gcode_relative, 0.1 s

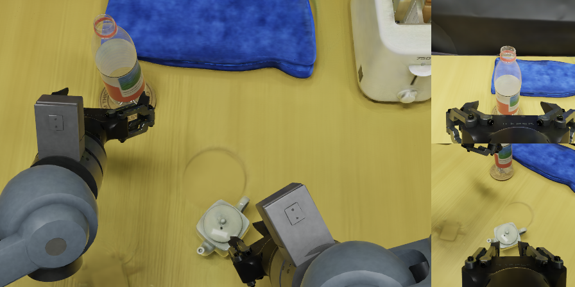R 329 17 166, 41 29 -86, 56 -83 0, 30. L 518 211 168, 79 0 -62, 0 -100 0, 102. Camera 115 42 932, 40 2 -92, 5 -100 0

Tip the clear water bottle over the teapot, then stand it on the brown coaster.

M2
